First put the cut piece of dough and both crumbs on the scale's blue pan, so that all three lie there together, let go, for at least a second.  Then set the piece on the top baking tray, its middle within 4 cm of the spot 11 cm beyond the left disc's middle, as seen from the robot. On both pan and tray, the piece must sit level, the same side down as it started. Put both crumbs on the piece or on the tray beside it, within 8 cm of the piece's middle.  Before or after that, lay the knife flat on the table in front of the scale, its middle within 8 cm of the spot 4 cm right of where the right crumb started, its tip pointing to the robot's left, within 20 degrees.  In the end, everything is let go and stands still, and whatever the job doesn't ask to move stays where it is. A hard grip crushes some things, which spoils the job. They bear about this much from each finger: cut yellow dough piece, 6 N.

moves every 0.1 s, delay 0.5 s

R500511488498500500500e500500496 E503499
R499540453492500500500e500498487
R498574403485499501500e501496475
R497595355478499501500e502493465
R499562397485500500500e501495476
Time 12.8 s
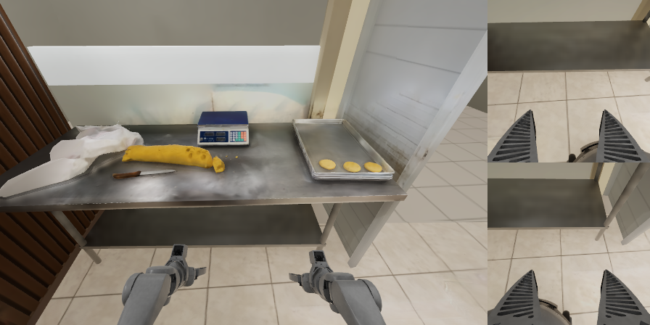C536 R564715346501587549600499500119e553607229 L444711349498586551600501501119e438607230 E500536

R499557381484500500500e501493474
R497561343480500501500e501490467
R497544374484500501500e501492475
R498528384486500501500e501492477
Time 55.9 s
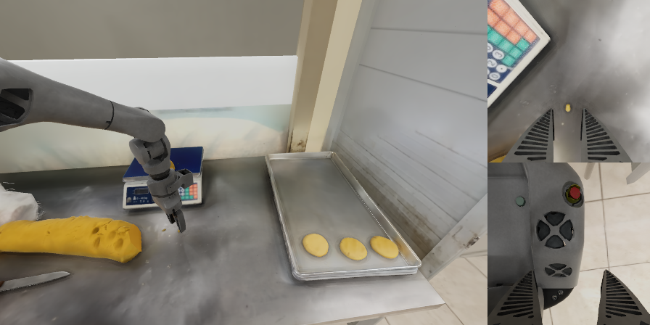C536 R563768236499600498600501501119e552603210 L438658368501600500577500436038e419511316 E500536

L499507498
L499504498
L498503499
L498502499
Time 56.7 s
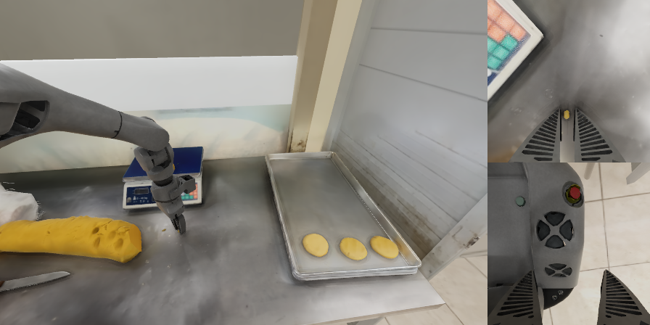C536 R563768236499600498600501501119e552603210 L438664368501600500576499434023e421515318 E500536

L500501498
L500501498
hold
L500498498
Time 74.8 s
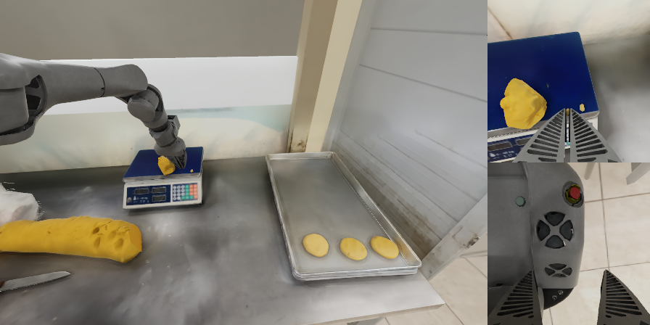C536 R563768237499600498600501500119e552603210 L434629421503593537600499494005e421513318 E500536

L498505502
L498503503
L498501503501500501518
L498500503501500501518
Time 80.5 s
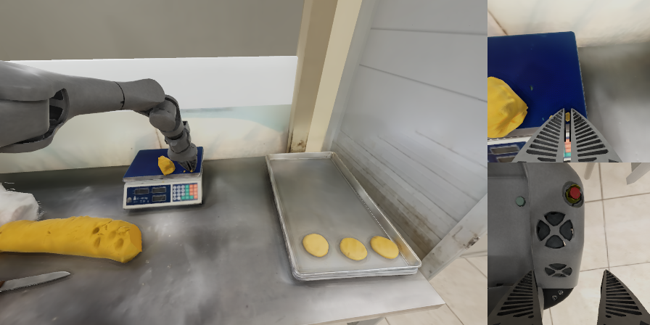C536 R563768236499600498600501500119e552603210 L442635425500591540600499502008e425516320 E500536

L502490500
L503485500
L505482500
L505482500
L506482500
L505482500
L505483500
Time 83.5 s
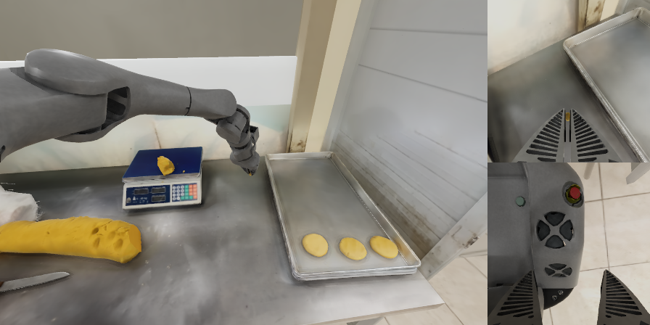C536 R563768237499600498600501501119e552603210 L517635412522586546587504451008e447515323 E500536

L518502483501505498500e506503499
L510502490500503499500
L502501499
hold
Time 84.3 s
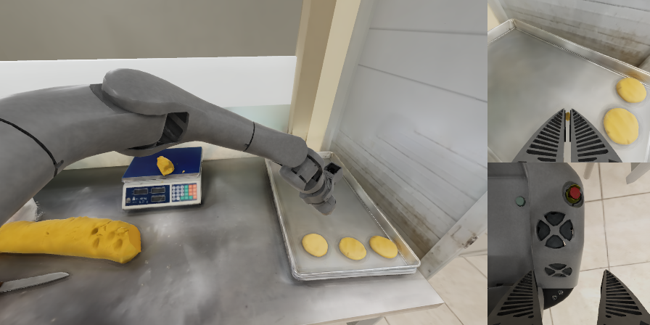C536 R563768236499600498600501500119e552603210 L572640372548581534558499419008e466521322 E500536

L501516499
L502516499
L502511499
L501511499
L501513500
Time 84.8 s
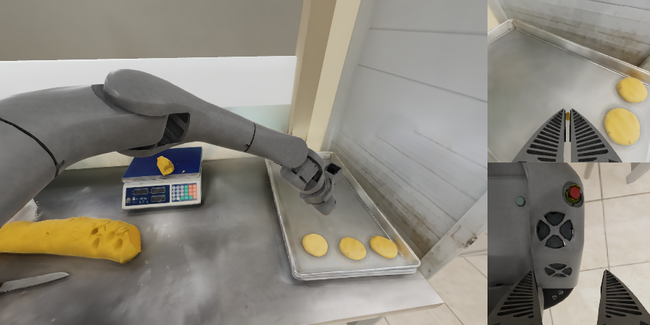C536 R563768236499600498600501500119e552603210 L572641373548581534558500419008e466521322 E500536

L501516500
L502516499
L502511499
L502507499
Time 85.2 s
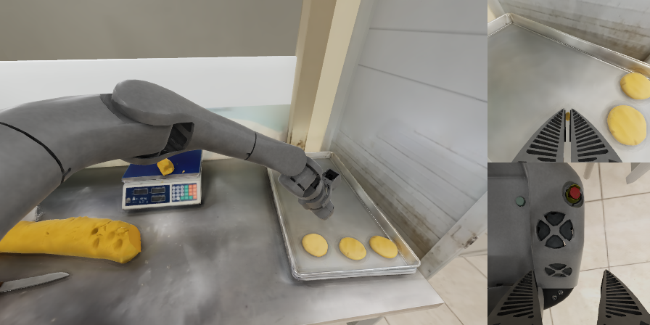C536 R563768236499600498600501500119e552603210 L572646372547581534558500419008e468525322 E500536

L502506500
L501506499
L501504499
L501502500500500499515
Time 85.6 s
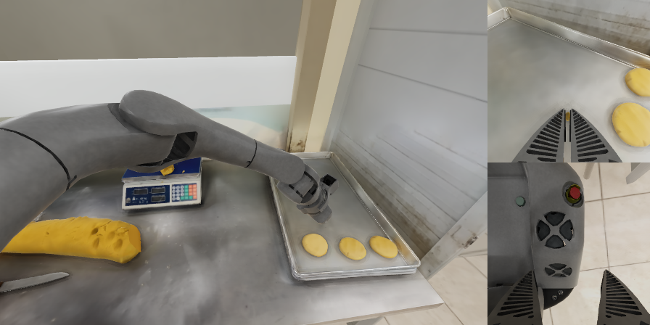C536 R563768236499600498600501500119e552603210 L572651373547581534558500419008e469528322 E500536

L501501500500500499515
L501501500500500499510
hold
hold
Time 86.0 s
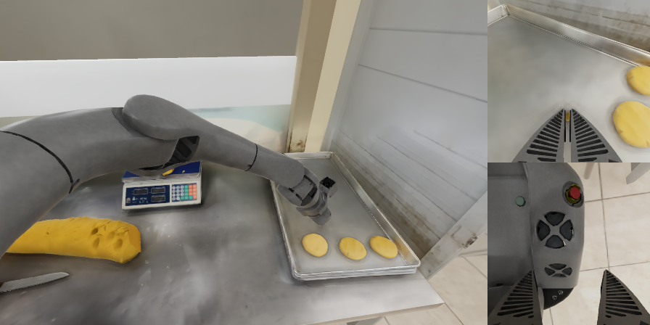C536 R563768236499600498600501500119e552603210 L572653373547581534558500419008e469529322 E500536

hold
hold
L500494500
L500488500
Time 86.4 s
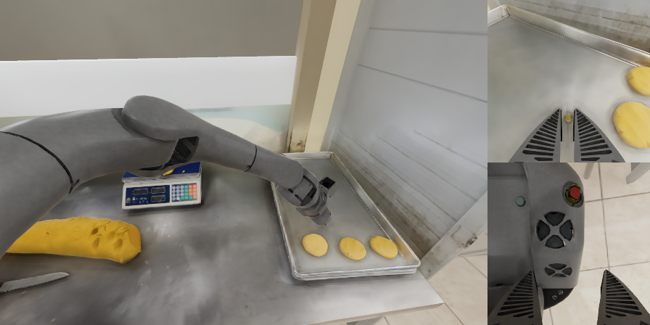C536 R563768236499600498600501500119e552603210 L572653373548581534558499419022e469530322 E500536

L500483502
L498484502
L498484501
L498484501
L499483501
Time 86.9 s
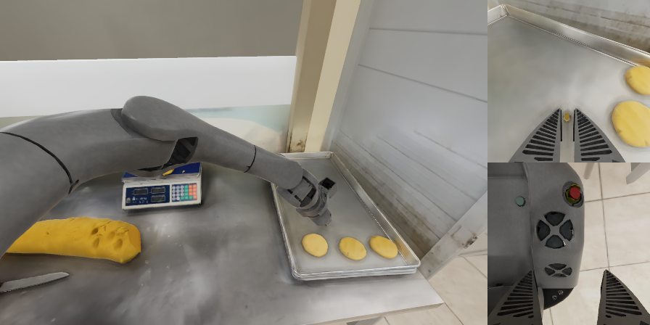C536 R563768236499600498600501500119e552603210 L573653372549581533558499418022e469529322 E500536

L499483502
L498484501
L498489501
L498495501
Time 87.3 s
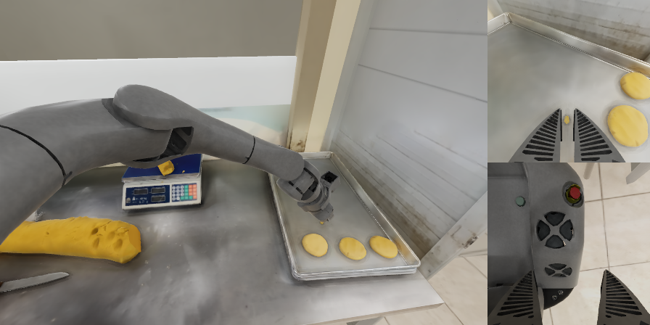C536 R563768236499600498600501500119e552603210 L573646372549581533558499418022e467525322 E500536

L499498501
hold
hold
hold
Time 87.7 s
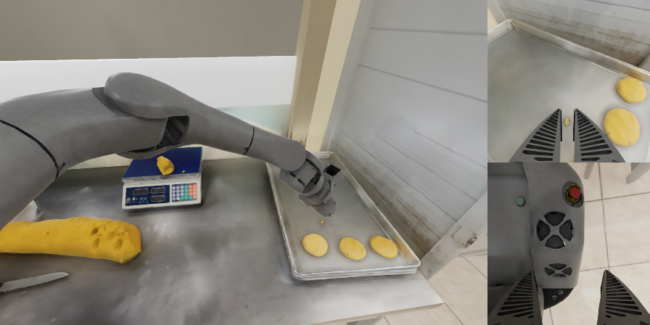C536 R563768236499600498600501500119e552603210 L573641372549580534558499418022e466522322 E500536

hold
hold
hold
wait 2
L488499513500498501500e495499501
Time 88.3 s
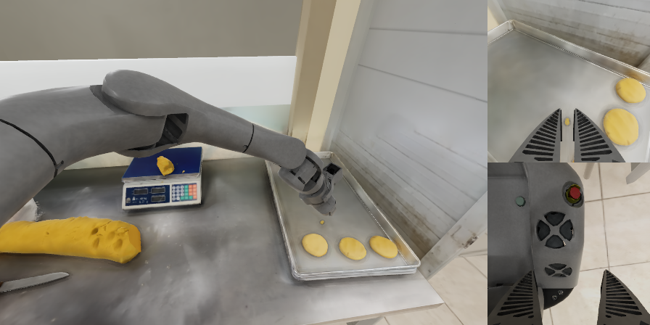C536 R563768236499600498600501500119e552603210 L573640372549581533558499418022e465521322 E500536

L456495547500492503500e480497504
L408490588500485505500e460494507
L357486615499477506500e442491506
L397490576499484504500e459494503
L374488568498481504500e453494499
L326485565494475504500e439493494
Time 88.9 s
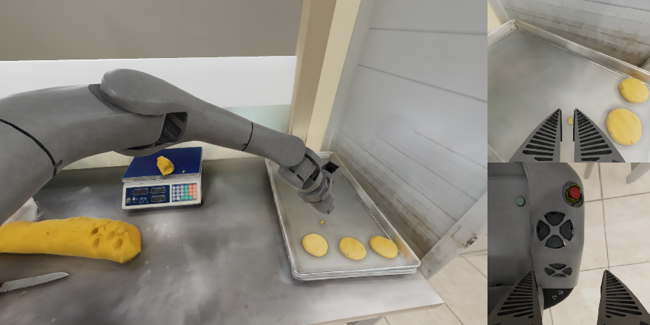C536 R563768236499600498600501500119e552603210 L569640376547581534560499420022e463520322 E500536

L361489550496480504500e454495494
L363490526495479502500e456495490
L347490510493476500500e450495485
L383492507495482501500e463497488
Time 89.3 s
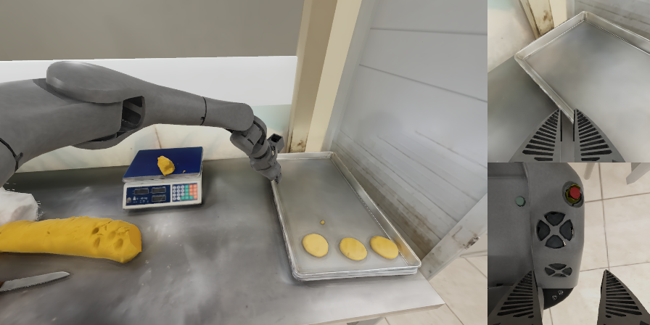C536 R563768236499600498600501500119e552603210 L527635409532585542577502436022e446518324 E500536

L413494496496487500500e473498489
L437498491496490499500e480499491
L454500495498493501500e487500494
L488500499
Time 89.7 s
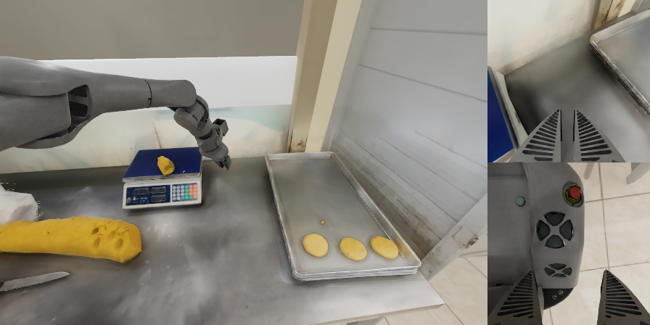C536 R563768236499600498600501500119e552603210 L470630424517589542592501461022e429516321 E500536

L498501500
L498501500
L498501500
L498501500
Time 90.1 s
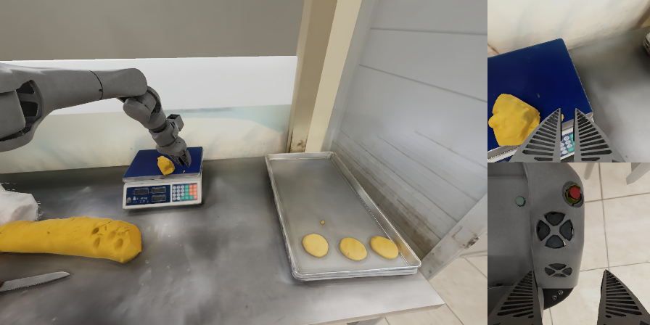C536 R563768236499600498600501501119e552603210 L435628423509591540598499479022e417514317 E500536

hold
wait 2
L500507500
L500513501
L500517503500499500500
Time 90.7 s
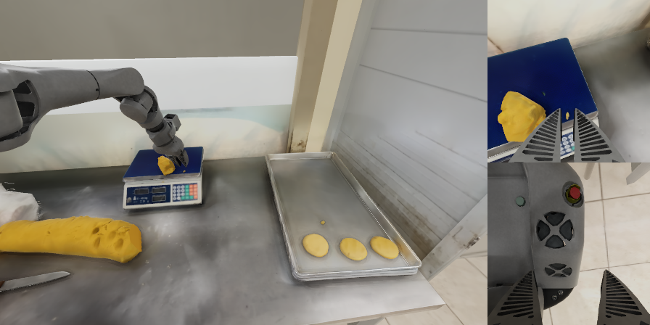C536 R563768236499600498600501500119e552603210 L434628423509591540598500480022e417514316 E500536

L500511503
L501509501
L501510501
L500510501
L500507501
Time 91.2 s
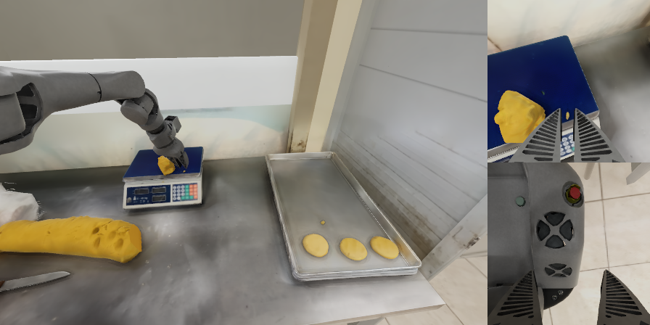C536 R563768236499600498600501500119e552603210 L434630423508591540598500480022e417516317 E500536

L500504501
L500503501
L500502501
L500502501
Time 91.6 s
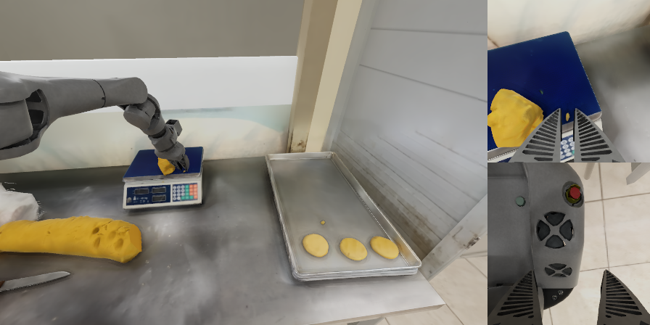C536 R563768236499600498600501500119e552603210 L434634423508591540598500480022e418518318 E500536

L500502501500500500485
L500501501500500500485
L500501500500500500494
hold
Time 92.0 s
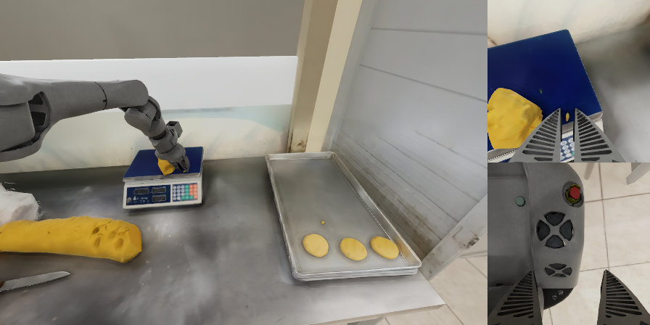C536 R563768236499600498600501500119e552603210 L434635423508592539598500480022e418518318 E500536

hold
hold
L500498500
L500495500
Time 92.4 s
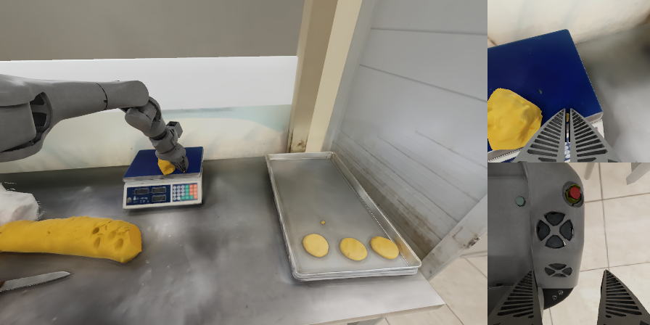C536 R563768236499600498600501500119e552603210 L434635424508591540598500480005e419518318 E500536

L501490500
L503485499
L506483499
L506482499
L506482499
L506482499
L506483499
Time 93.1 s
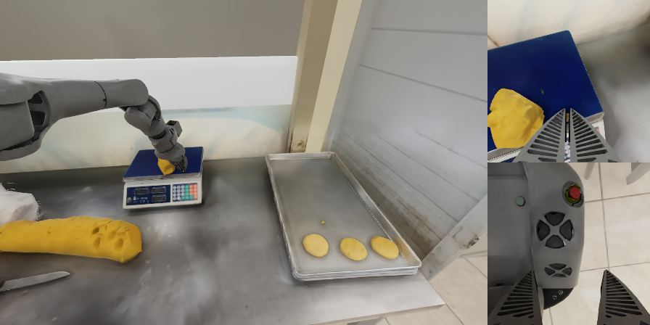C536 R563768236499600498600501500119e552603210 L433634424507591540598501480005e418518318 E500536

L505488499
L503494499
L503497499
L503497499
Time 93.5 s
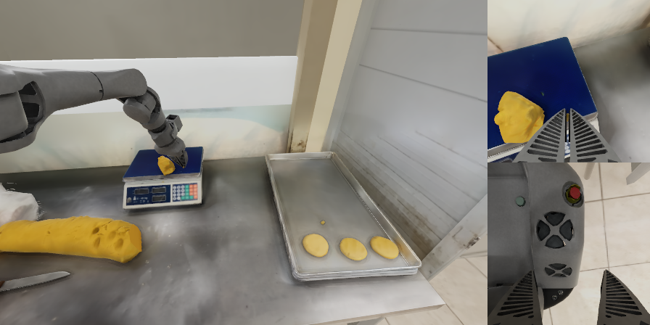C536 R563768236499600498600501500119e552603210 L435628423507591540598501480005e418515317 E500536

L503497499
L503497499
L502499500
hold
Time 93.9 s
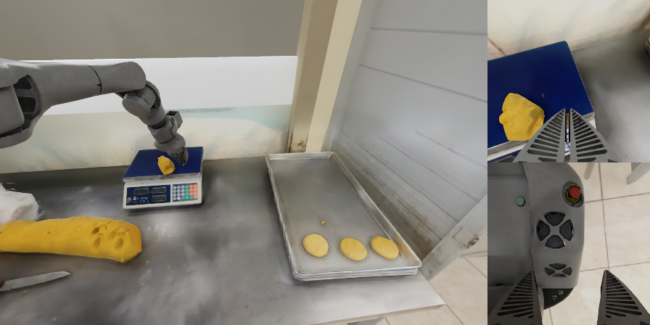C536 R563768236499600498600501500119e552603210 L436625423507591540598501480005e418513316 E500536

hold
L513501502501502499500e502500501
L546504507503507500500e512501506
L592508509506515501500e528502512
L637514500508522500500e542504515
L668520481509527499500e553505515
L610514481506517499500e535504509
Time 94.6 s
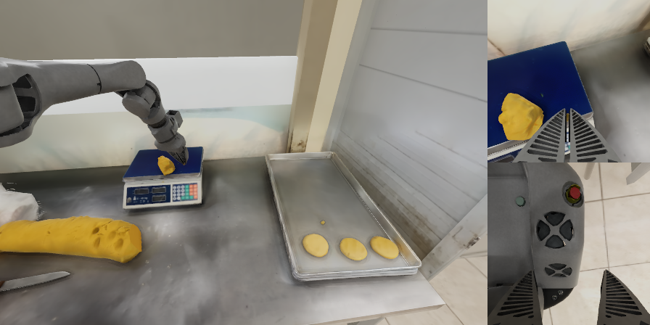C536 R563768236499600498600501500119e552603210 L437625423508591540598500480005e419513317 E500536

L615517463504518497500e539505507
L641525437505522496500e552507505
L610518446503517496500e540505503
L598519433502516497500e539506500
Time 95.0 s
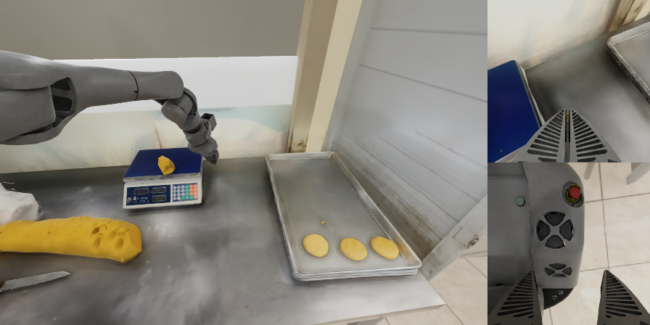C536 R563768236499600498600501500119e552603210 L476628425517588545591503459005e429514321 E500536

L603524414502517496500e546508497
L578519429500514496500e534506497
L557516435499511497500e529505496
L550516435499510498500e529505494
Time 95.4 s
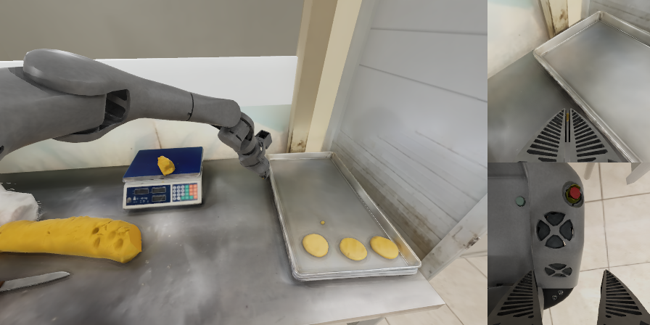C536 R563768236499600498600501500119e552603210 L525635409532584544578503437005e446515323 E500536

L542513442499508498500e524504495
L518506475500503499500e511503498
L505503494
L501502499
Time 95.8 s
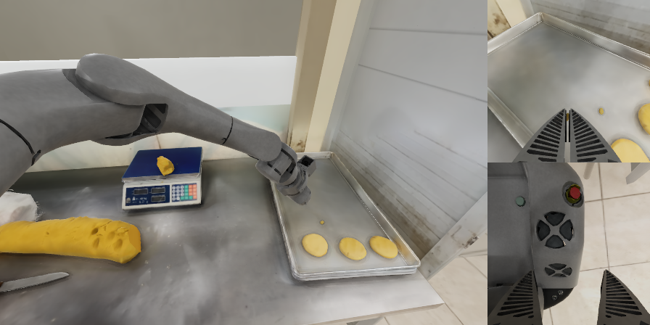C536 R563768236499600498600501500119e552603210 L557642383543582538565501424005e460517323 E500536

hold
hold
hold
hold
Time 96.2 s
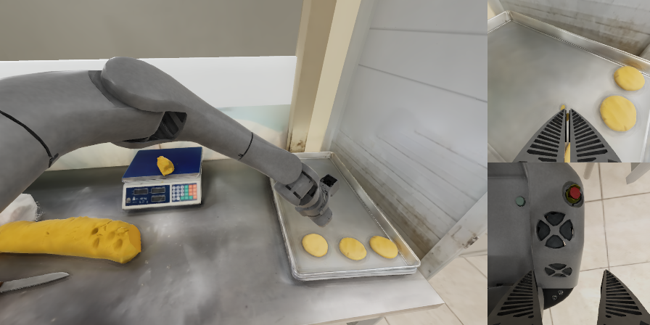C536 R563768236499600498600501500119e552603210 L569646366548581534558500419005e467518321 E500536

hold
hold
hold
L500506500
L500511500
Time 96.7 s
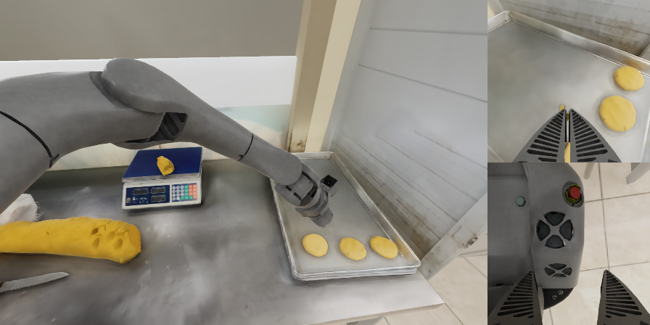C536 R563768236499600498600501500119e552603210 L569646366548581534558499419005e467519321 E500536

L501513501
L501512500
L501510500
L501508500
L502506500
L501504500
L501502500
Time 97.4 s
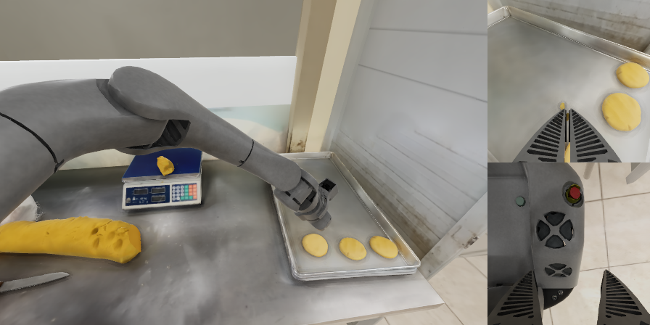C536 R563768236499600498600501500119e552603210 L569650366548581534558500419005e468521321 E500536

L501501500500501499518
L501500500500501499518
L500500501500500500512
hold
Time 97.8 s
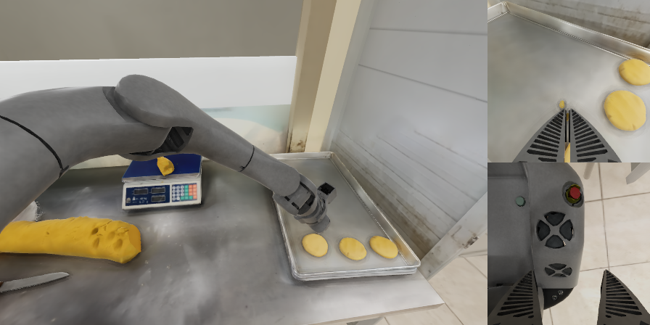C536 R563768236499600498600501500119e552603210 L569653366548581534558500419005e469524321 E500536

hold
hold
hold
L500494500
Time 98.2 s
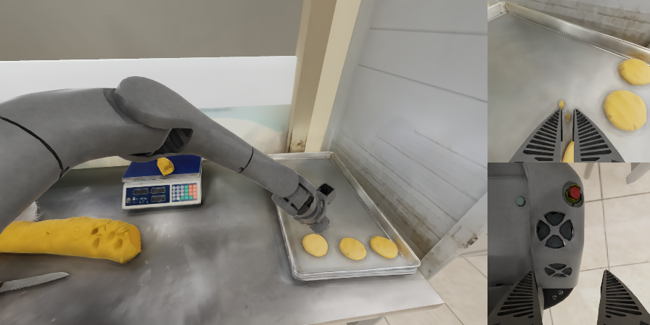C536 R563768236499600498600501500119e552603210 L569654366548581534558499419021e469524321 E500536

L500488500
L499484501500500500540
L499484501500500500540
L499483501500500500530
L499489501500500500511
L499495502500499500506
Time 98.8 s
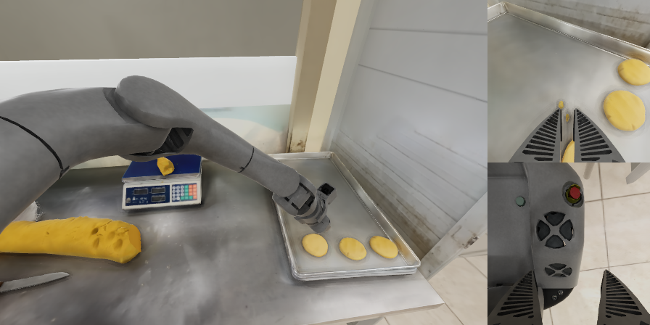C536 R563768236499600498600501500119e552603210 L570653366548581533558499418022e469523321 E500536

hold
hold
hold
hold
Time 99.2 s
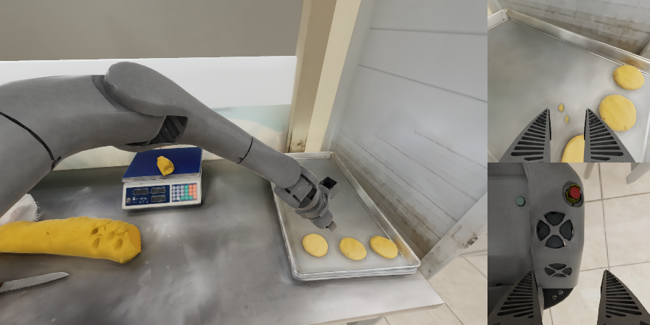C536 R563768236499600498600501500119e552603210 L570647366549581533558499418065e467520322 E500536

L496497507500499500500e497499501
L483491527500495500500e487498503
L464482554500489500500e473497506
L440474579500483499500e459496507
L413471595500478499500e447497506
L386468601499474499500e437497502
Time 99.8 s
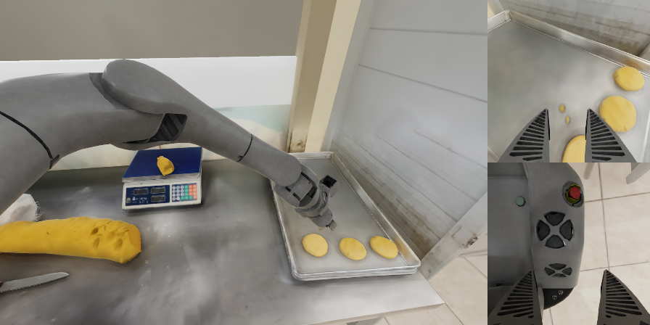C536 R563768236499600498600501500119e552603210 L569646366548581534558499419068e466519322 E500536

L420482563499483500500e459499500
L404483558499481500500e456500496
L370474564498476499500e442499490
L396482549498481500500e457500492
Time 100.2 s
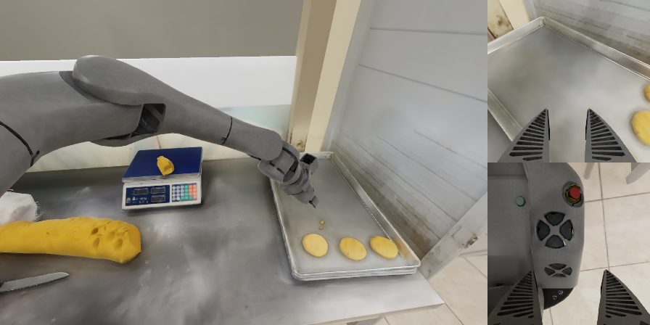C536 R563768236499600498600501500119e552603210 L553637389543580541571498430068e456517323 E500536

L386486535497481500500e457501487
L358482529496477499500e447500480
L388488522498482500500e460500484
L392492508497483499500e464501481
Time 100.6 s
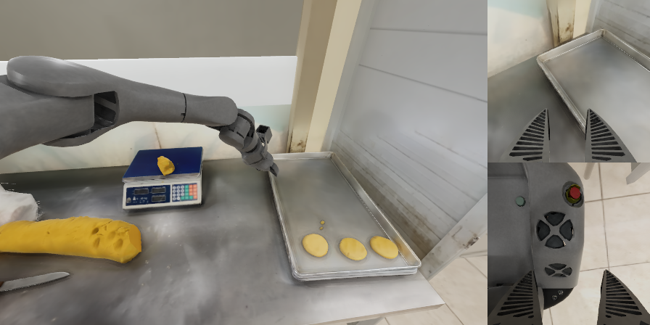C536 R563768236499600498600501500119e552603210 L509624420530580552590495457068e434516322 E500536

L380488499497481498500e460500475
L366488493497479498500e458500471
L396492487497483499500e469501476
L436497488498490499500e482501485
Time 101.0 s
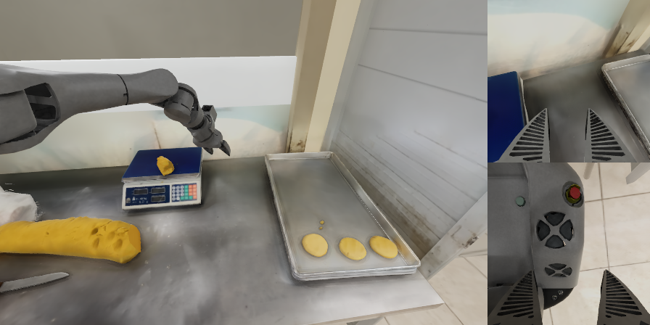C536 R563768236499600498600501501119e552603210 L468617431518582555598493479068e417515316 E500536

L473503492499496500500e492501494
L492503497
hold
L499499502
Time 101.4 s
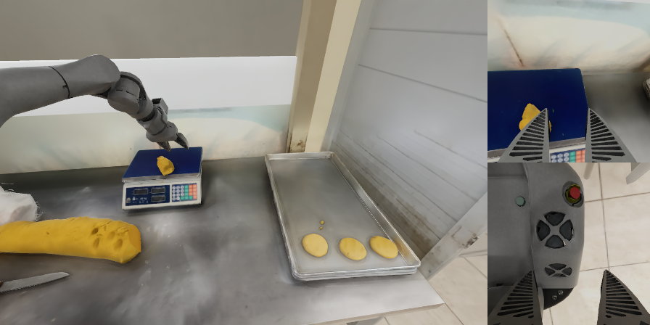C536 R563768236499600498600501500119e552603210 L425612430507583555599489503068e404515308 E500536

L499499502
hold
L499506502
L500512501
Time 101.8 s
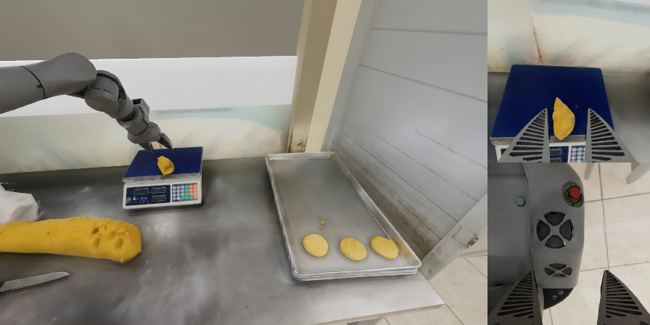C536 R563768236499600498600501500119e552603210 L414612427504584554599489509068e399515304 E500536

L499517500
L499519500
L499519500
L499518500
L499514500
L499514500
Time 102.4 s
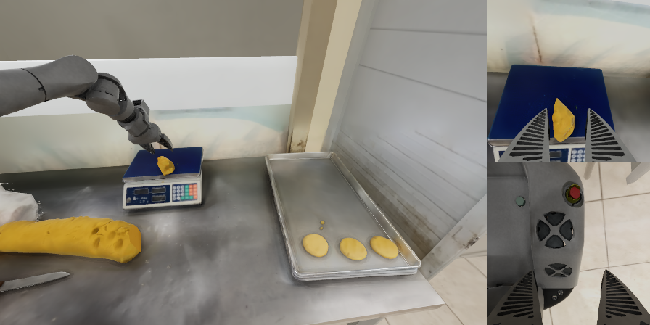C536 R563768236499600498600501500119e552603210 L414614428504584554599489510068e399516305 E500536

L498516500
L498519499
L499519499
L499519500
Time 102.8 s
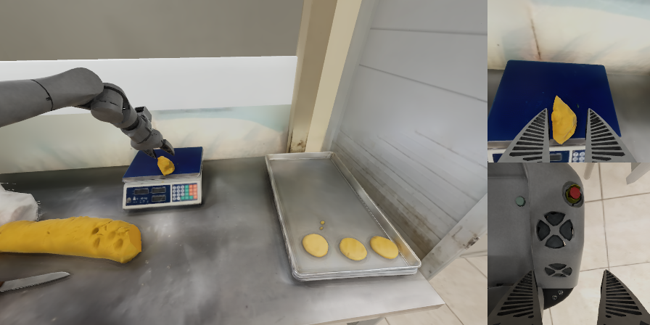C536 R563768236499600498600501500119e552603210 L414620428504584554599489510068e400519306 E500536

L499518500
L499514499
L499511499
L498508500
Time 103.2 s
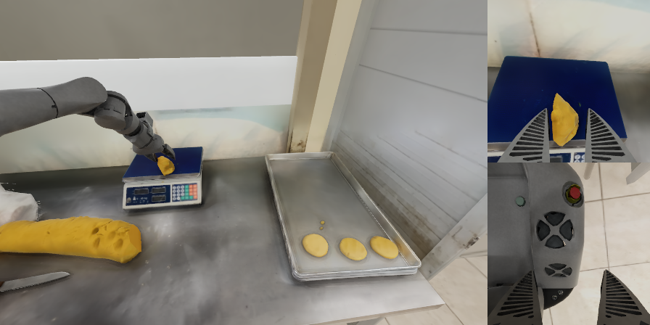C536 R563768236499600498600501500119e552603210 L414625428504584554599489510068e400521306 E500536

L499506500499500500477
L499504499499500500477
L500503498499500500489
L500504497
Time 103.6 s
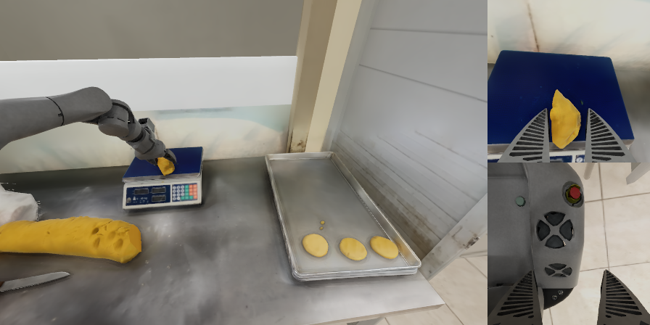C536 R563768236499600498600501500119e552603210 L414630429504584554599489510068e401523307 E500536

L500504497
L500503497
L500501498
L500498498
